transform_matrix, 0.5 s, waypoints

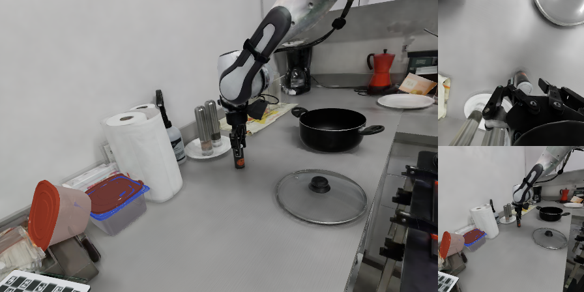R 689 -11 76, -2 0 -100, -33 94 0, 68. Camera 234 589 483, 61 -65 -45, -77 -62 -14
matrix: -0.944 -0.330 -0.017 0.689 -0.330 0.944 -0.003 -0.011 0.017 0.003 -1.000 0.076; gripper: 0.068

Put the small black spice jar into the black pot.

matrix: -0.945 -0.328 -0.003 0.701 -0.328 0.945 0.005 -0.010 0.001 0.005 -1.000 0.068
